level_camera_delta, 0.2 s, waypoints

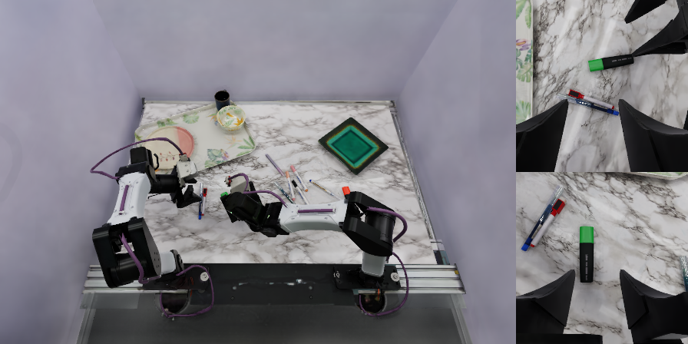R -56 881 390, -40 56 72, 86 -4 51, 60. L -192 833 414, 79 53 30, 35 0 -94, 65. Camera 966, 1 87 50, 100 -1 0

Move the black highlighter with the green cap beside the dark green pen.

R477503502503502505499 L506491497499502496499
